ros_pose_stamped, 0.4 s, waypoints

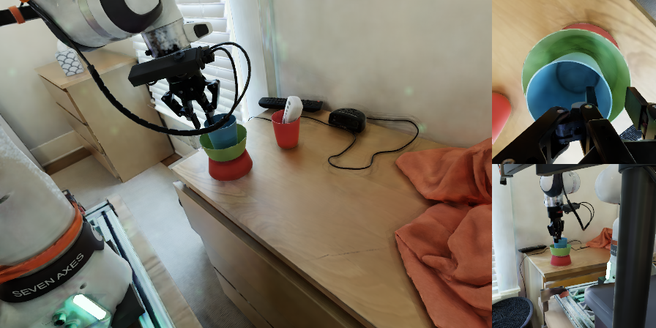R 344 151 138, 9 -10 -99, -71 69 -13, 33. Camera 115 -388 442, 40 68 -61, 78 -60 -16
pose: {position: {x: 0.3444, y: 0.1512, z: 0.1378}, orientation: {x: -0.389, y: 0.919, z: -0.065, w: 0.019}}
gripper: {position: 0.0325}

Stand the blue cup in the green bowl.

pose: {position: {x: 0.3388, y: 0.1592, z: 0.2046}, orientation: {x: -0.392, y: 0.918, z: -0.063, w: 0.026}}
gripper: {position: 0.0319}
